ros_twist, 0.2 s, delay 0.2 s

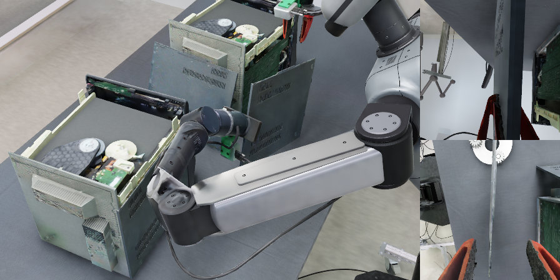R 290 -146 377, -1 28 -96, 97 -22 -8, 41. L 311 24 210, -23 -80 -55, 97 -23 -8, 4. Camera -18 904 1015, 34 -65 -68, -89 -46 0

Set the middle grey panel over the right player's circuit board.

right_twist: {linear: {x: -0.009, y: -0.056, z: -0.023}, angular: {x: 0.04, y: -0.05, z: 0.02}}
right_gripper: {position: 0.042}
left_twist: {linear: {x: 0.003, y: -0.002, z: -0.005}, angular: {x: -0.02, y: -0.02, z: 0.01}}
left_gripper: {position: 0.000}
